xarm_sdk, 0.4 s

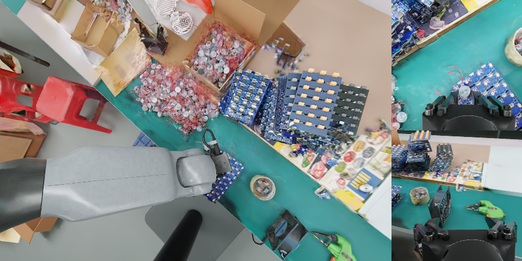R 290 -322 212, 77 23 -59, 28 -96 -2, 89. L 499 112 69, 17 -11 -98, -53 -85 0, 26. Camera 559 113 719, -7 22 -97, 63 -75 -21
right.set_servo_cartesian([289.8, -322.3, 211.5, -178.5, -53.6, 15.0])
right.set_gripper_position(850)
left.set_servo_cartesian([498.8, 111.7, 69.2, 180.0, -11.9, -32.2])
left.set_gripper_position(244)

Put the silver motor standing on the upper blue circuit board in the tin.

left.set_servo_cartesian([497.7, 113.5, 114.3, 180.0, -12.1, -32.1])
left.set_gripper_position(114)
